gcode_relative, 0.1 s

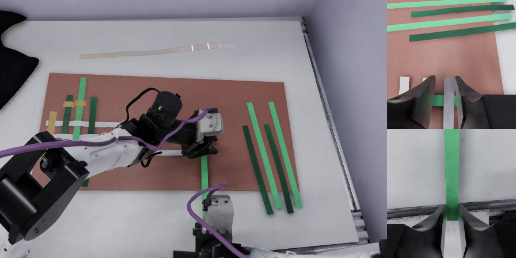R 61 -123 41, 44 -3 -90, -3 -100 2, 15. L 309 -151 64, -2 -94 -35, -100 1 4, 31. Camera 18 -1 847, 39 -12 -91, -4 -99 11

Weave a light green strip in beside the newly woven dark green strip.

T1 G91 G1 X0.0 Y0.0 Z0.0 A0.0 B0.0 C0.0 S8.4
T2 G91 G1 X9.9 Y-1.0 Z0.1 A2.3 B0.1 C-0.1 S31.7
